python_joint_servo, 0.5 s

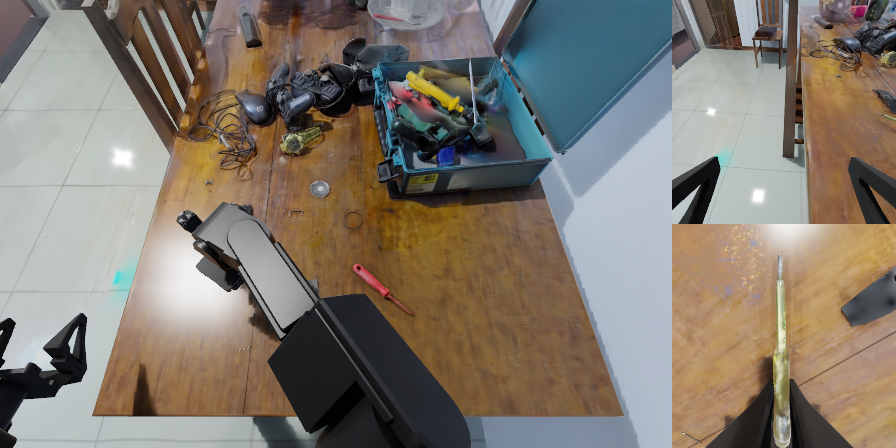R joints -51 4 54 -45 -38 21 73, 659 -22 35, 9 11 -99, 81 -59 1, 11. L joints -4 -4 2 105 5 0 -31, 557 230 115, 94 1 -35, 2 -100 1, 99. Torso joints 20. Base. Camera 421 -180 611, 49 -2 -87, -5 -100 0
right.servo_j([-0.891, 0.064, 0.944, -0.788, -0.657, 0.369, 1.278])
right.gripper.move(0.011)
left.servo_j([-0.073, -0.066, 0.032, 1.831, 0.082, 0.006, -0.548])
left.gripper.move(0.099)
torso.move(0.020)
base.move(0.000, 0.000, 0.000)

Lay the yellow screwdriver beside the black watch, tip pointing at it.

right.servo_j([-0.852, 0.247, 0.941, -0.962, -0.742, 0.487, 1.298])
right.gripper.move(0.000)
